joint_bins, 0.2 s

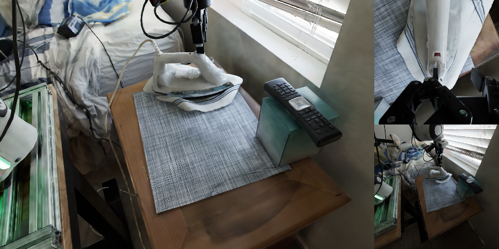R joints -21 32 30 -125 -31 149 68, 538 110 154, 0 1 -100, 57 82 1, 57. Camera 268 -477 524, 20 65 -74, 90 -42 -13

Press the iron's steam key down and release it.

130 130 125 128 126 130 129 167
